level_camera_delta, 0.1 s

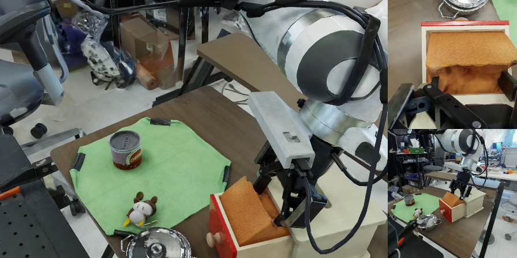R 112 516 418, -42 90 -10, -24 0 97, 77. Camera 614, 0 64 77, 100 0 0

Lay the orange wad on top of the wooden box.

R483494491505498480499
